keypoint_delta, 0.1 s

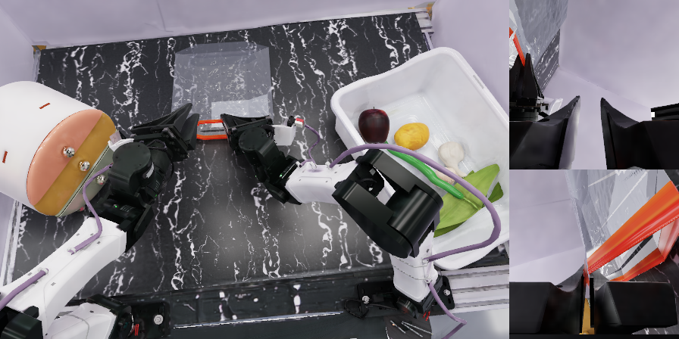R -70 745 409, -31 33 89, 5 94 -33, 2. L -143 622 349, 18 23 96, -34 -90 28, 27. Camera 825, -1 94 35, 100 1 0

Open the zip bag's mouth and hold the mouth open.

R522474505485488496484480501 L498528504496485499496477508
